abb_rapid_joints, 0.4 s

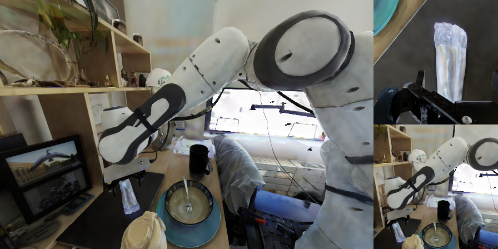R joints 0 36 1 -97 -3 133 42, 679 10 87, 0 0 -100, 64 77 0, 88. Camera 349 313 504, 26 -92 -30, -96 -28 3
MoveAbsJ [-0.4,35.5,1.4,-96.9,-3.0,133.1,41.6], vmax, fine, tool0;
g_MoveTo 87.6;

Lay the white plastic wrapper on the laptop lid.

MoveAbsJ [-0.7,31.4,1.7,-97.1,-2.5,129.2,41.0], vmax, fine, tool0;
g_MoveTo 88.0;
